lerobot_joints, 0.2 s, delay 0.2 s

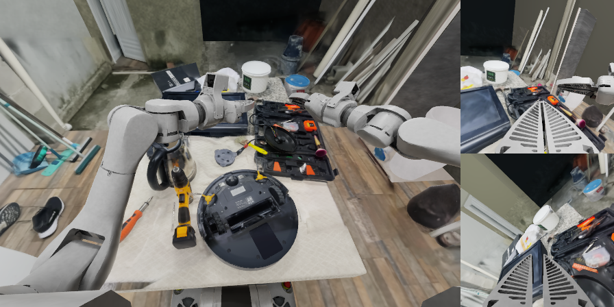R joints -20 -83 -54 -121 126 11 -12, 670 -230 251, 88 34 -35, -2 -69 -72, 18. L joints 40 17 13 -129 -44 64 2, 593 -54 281, 68 -64 -34, -61 -76 22, 1. Base. Head 0 49. Camera 46 25 650, 66 -1 -75, -1 -100 1
{"right_j1.pos": -20.2, "right_j2.pos": -83.2, "right_j3.pos": -54.0, "right_j4.pos": -120.6, "right_j5.pos": 126.4, "right_j6.pos": 10.9, "right_j7.pos": -12.3, "right_grip.pos": 15, "left_j1.pos": 40.4, "left_j2.pos": 16.7, "left_j3.pos": 13.0, "left_j4.pos": -129.2, "left_j5.pos": -43.6, "left_j6.pos": 64.0, "left_j7.pos": 2.3, "left_grip.pos": 1, "forward.pos": 0.0, "left.pos": 0.0, "turn_left.pos": 0.0, "pan.pos": 0.0, "tilt.pos": 49.5}

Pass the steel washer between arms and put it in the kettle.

{"right_j1.pos": -25.9, "right_j2.pos": -81.9, "right_j3.pos": -47.3, "right_j4.pos": -120.0, "right_j5.pos": 126.0, "right_j6.pos": 9.6, "right_j7.pos": -13.3, "right_grip.pos": 16, "left_j1.pos": 18.8, "left_j2.pos": 28.7, "left_j3.pos": 17.0, "left_j4.pos": -120.9, "left_j5.pos": -54.6, "left_j6.pos": 78.9, "left_j7.pos": -4.8, "left_grip.pos": 0, "forward.pos": 0.0, "left.pos": 0.0, "turn_left.pos": 0.0, "pan.pos": 0.0, "tilt.pos": 49.4}
